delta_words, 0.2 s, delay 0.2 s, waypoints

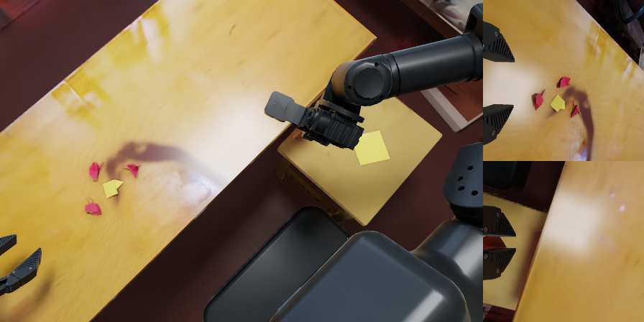R 170 871 293, 2 95 30, 41 -28 87, 16. L -446 791 0, 32 71 63, 90 0 -44, 56. Camera 904, 0 97 23, 100 0 0

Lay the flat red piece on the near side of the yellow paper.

R left 44 up 24 near 8 ccw 11 tipleft 4 close 15 L right 0 tipaway 0 open 1
